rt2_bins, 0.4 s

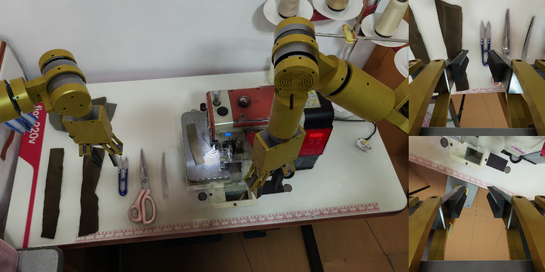R 318 -127 194, -5 -2 -100, 34 -94 0, 36. L 471 255 103, -1 -1 -100, -7 -100 1, 33. Camera 9 48 986, 50 -5 -86, -11 -99 0

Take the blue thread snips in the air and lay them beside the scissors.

0 128 128 128 128 128 128 150 105 153 159 127 114 111 161
